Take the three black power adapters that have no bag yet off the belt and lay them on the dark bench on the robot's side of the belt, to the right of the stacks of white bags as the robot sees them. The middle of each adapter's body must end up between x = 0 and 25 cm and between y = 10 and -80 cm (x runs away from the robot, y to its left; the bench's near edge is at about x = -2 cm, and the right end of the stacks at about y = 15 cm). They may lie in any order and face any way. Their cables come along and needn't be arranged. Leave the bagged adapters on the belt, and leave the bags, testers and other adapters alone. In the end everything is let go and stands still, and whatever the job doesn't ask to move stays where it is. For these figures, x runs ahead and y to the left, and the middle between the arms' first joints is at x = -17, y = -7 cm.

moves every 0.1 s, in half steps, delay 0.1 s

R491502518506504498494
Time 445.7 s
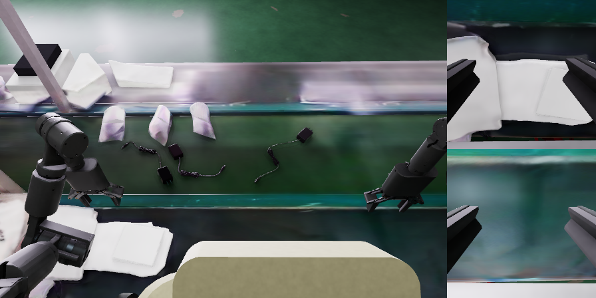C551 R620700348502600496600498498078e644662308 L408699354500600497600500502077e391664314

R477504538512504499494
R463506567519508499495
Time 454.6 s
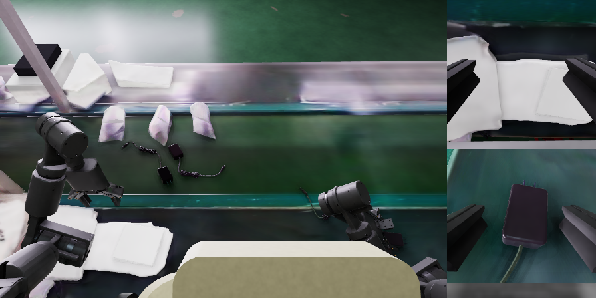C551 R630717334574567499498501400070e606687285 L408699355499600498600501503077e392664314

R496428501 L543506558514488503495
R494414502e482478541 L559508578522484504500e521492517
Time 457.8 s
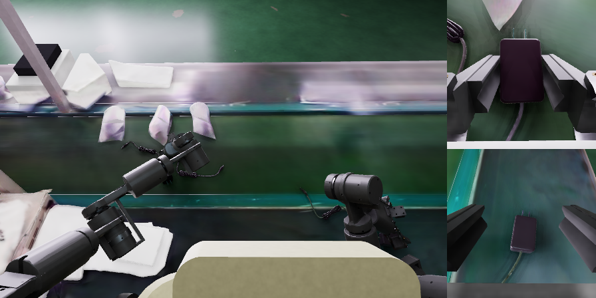C551 R628698333574567499498501400070e591683287 L450722425474582552588498547039e428653326

L501500502500500500462
L502480499500500500462
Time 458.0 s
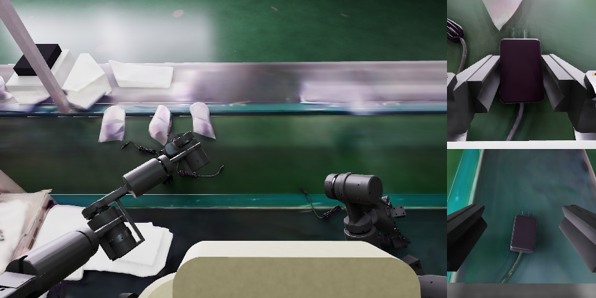C551 R628698333574567499498501400070e591683287 L450722425474582552588498547039e428653326

L503460498
L512442489
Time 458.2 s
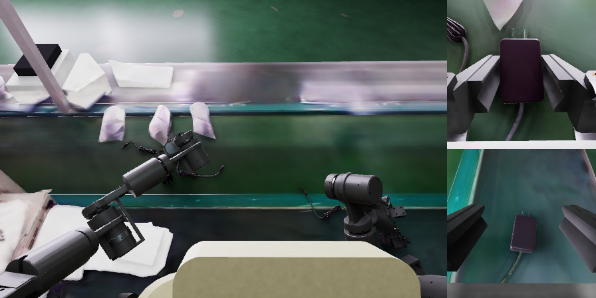C551 R628698333574567499498501400070e591683287 L451720425474582552588498547039e428653327

L522428480
L522446480
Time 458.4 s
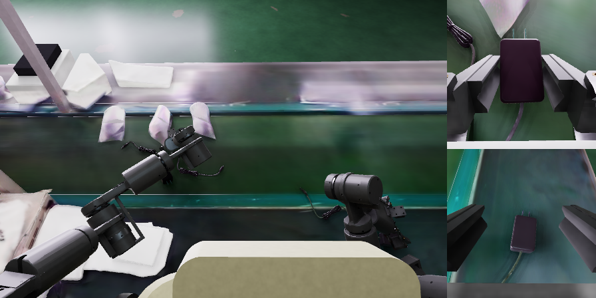C551 R628698333574567499498501400070e591683287 L452713423474582552588498548039e428652327

L520468484
L510486490
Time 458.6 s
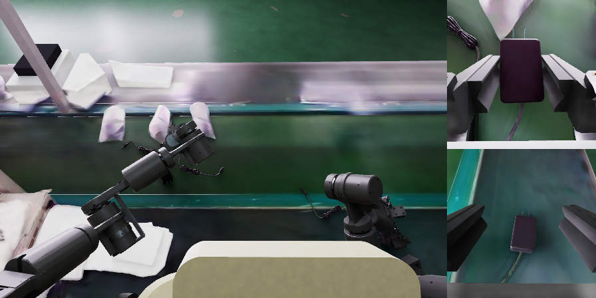C551 R628698333574567499498501400070e591683287 L455707421474581552588497548039e428651328

L502496499
hold
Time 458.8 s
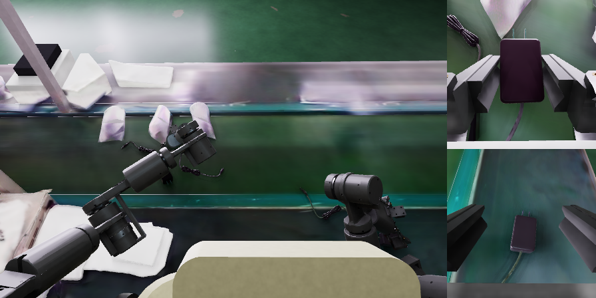C551 R628698333574567499498501400070e591683287 L455706421474582552588498547039e429651328

hold
hold
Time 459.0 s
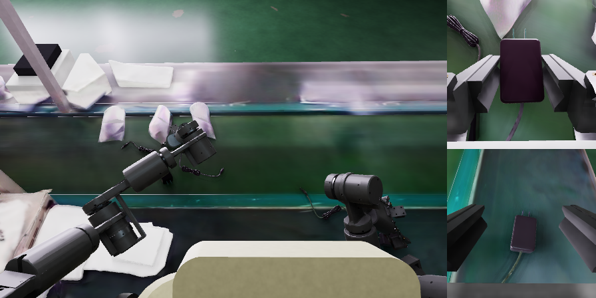C551 R628698333574567499498501400070e591683287 L456706421474582552588497547039e429651328

hold
L517494486500512500490
L534488472500522500490
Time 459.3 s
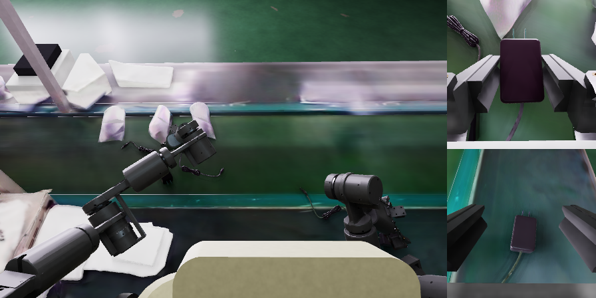C551 R628698333574567499498501400070e591683287 L457705420475581553589497546039e428651327

L558478450500536500490
L576474430498548501490
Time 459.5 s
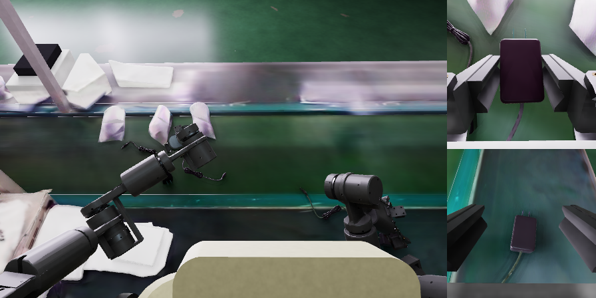C551 R628698333574567499498501400070e591683287 L462703416482581555593497535039e426654326

L583474420498554501490
L593470416498558501490
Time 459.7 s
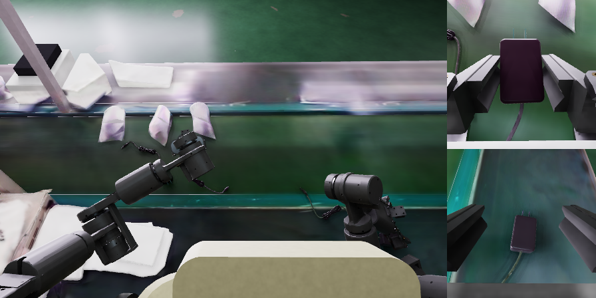C551 R628698333574567499498501400070e591683287 L471700408493582557599498516039e423657325

L593476416498556501490e505528479
L594478415498558501490e516530477
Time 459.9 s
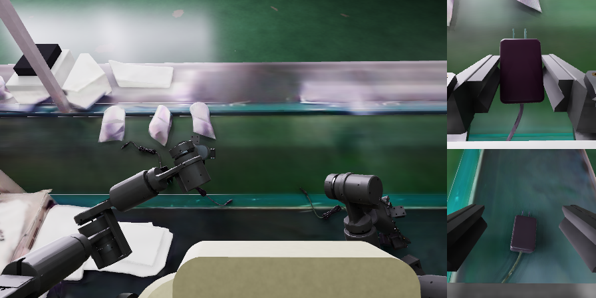C551 R628698333574567499498501400070e591683287 L481697399504582557600499494039e422659323

L595490412497558502490
L598494413498556501490
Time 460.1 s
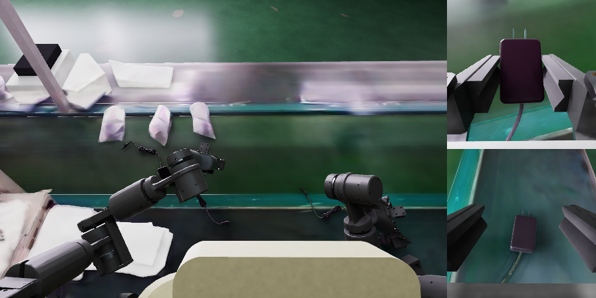C551 R628698333574567499498501400070e591683287 L491695390516583554596500472039e423662321

L596500414498556501490
L597506411498558501490e525520480
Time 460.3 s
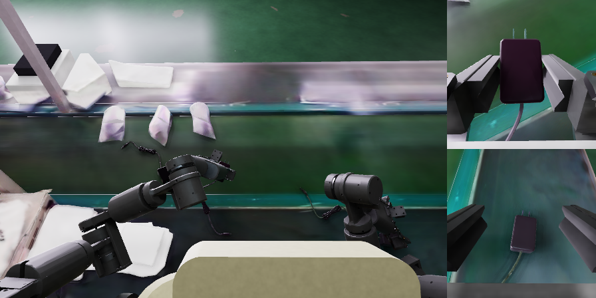C551 R628698333574567499498501400070e591683287 L501695381527583549587501452039e424663321

L597512411498558501490e533522477
L598514410497558499490
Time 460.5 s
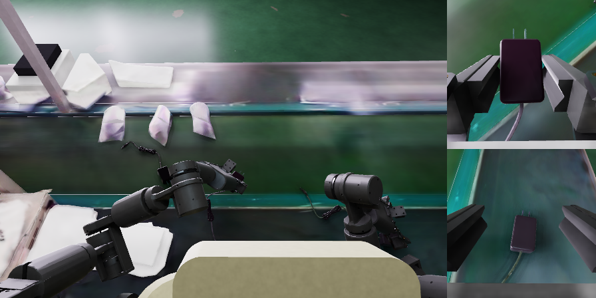C551 R628698333574567499498501400070e591683287 L512696371536583541574501433039e426664319

L597514411498558501490
L595516412498558501490
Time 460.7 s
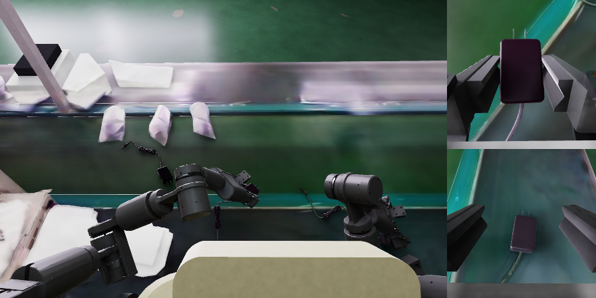C551 R628698333574567499498501400070e591683287 L523697361545584531557501418039e429665318

L589528418498556501490e544502486
L583540423498552501490e550508480
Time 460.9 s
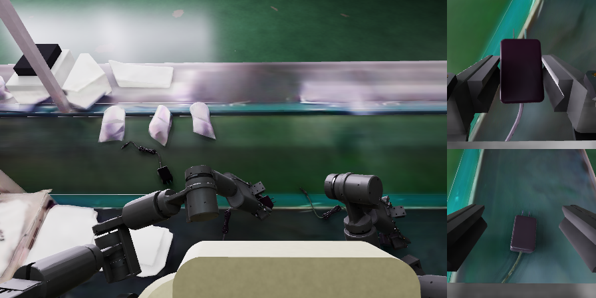C551 R628698333574567499498501400070e591683287 L533700352550584521536501407039e433664318

L563556439497532499490
L543566460497514499490
